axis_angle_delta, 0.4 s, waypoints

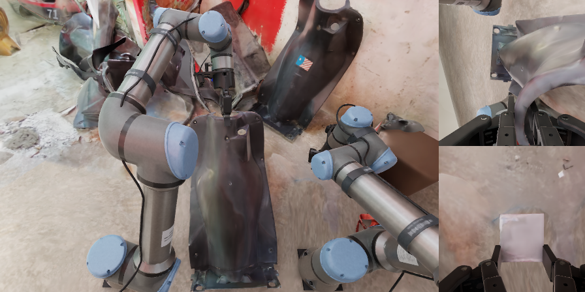R 339 -375 151, -1 0 -100, -37 -93 0, 49. L 399 4 347, -79 -10 -61, 61 7 -79, 17. Camera -134 40 980, 57 -2 -82, 1 -100 3

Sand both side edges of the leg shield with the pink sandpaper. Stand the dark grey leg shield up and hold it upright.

right position: 0.5 1.7 1.9; rotation: 0.30 -0.22 0.93 3.0; gripper: 3.8
left position: -0.3 0.4 2.0; rotation: 0.06 -0.72 0.69 2.1; gripper: 0.0
